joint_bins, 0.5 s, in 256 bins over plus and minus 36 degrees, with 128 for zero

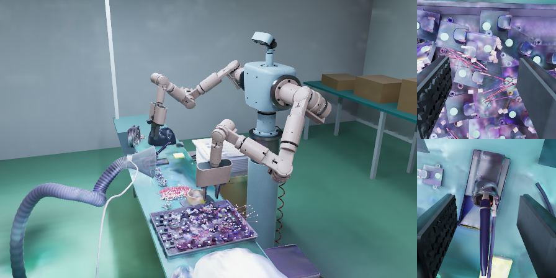R joints -39 72 74 -86 30 118 6, 552 -328 174, 22 4 -98, 19 -98 0, 44. L joints -124 -63 127 -104 -56 102 42, 445 339 102, 0 -28 -96, -100 0 0, 48. Camera 938 1679 891, -32 -88 -34, -94 34 0

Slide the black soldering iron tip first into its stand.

done
